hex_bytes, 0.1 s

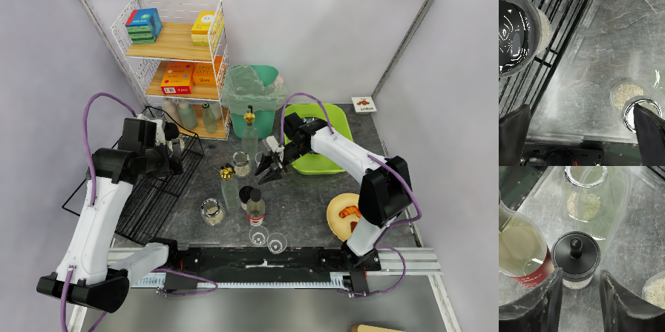R 18 669 345, -85 34 -40, -44 -5 90, 28. L -263 604 342, -4 81 58, 99 -3 11, 82. Camera 859, -2 86 50, 100 2 0

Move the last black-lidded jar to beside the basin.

80480181280A806805AAE80986B8167FA7F4814010
